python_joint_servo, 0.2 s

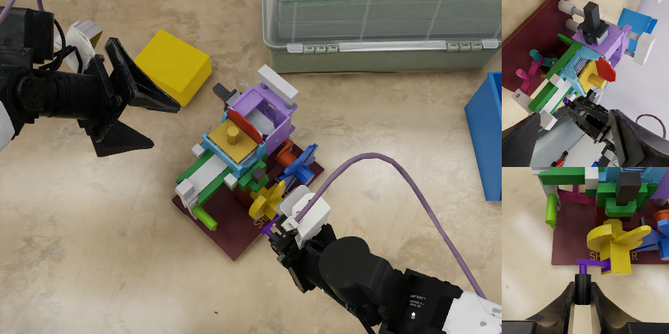R joints 60 67 23 18 14 8, 188 -31 102, 62 64 -46, 71 -70 -3, 17. L joints -6 92 73 -42 44 -45, 332 139 198, 27 -72 -65, 33 -56 76, 76. Camera 1 1 849, 38 1 -93, 0 -100 -1
right.servo_j([1.051, 1.172, 0.394, 0.313, 0.250, 0.133])
right.gripper.move(0.017)
left.servo_j([-0.097, 1.612, 1.282, -0.726, 0.759, -0.782])
left.gripper.move(0.076)

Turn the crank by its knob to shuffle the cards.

right.servo_j([1.018, 1.131, 0.426, 0.244, 0.232, 0.111])
right.gripper.move(0.000)
